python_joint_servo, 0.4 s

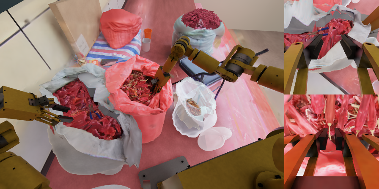R joints -13 94 51 -36 40 91 -49, 541 -19 596, 18 21 -96, 98 0 18, 15. L joints -13 33 -55 -96 -113 128 6, 374 444 830, 17 -41 -90, -97 -23 -8, 41. Camera 21 229 1329, 57 -19 -80, -31 -95 0
right.servo_j([-0.230, 1.647, 0.886, -0.628, 0.693, 1.582, -0.863])
right.gripper.move(0.015)
left.servo_j([-0.231, 0.581, -0.952, -1.672, -1.976, 2.227, 0.099])
left.gripper.move(0.041)

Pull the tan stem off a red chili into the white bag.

right.servo_j([-0.244, 1.672, 0.890, -0.578, 0.668, 1.546, -0.887])
left.gripper.move(0.042)
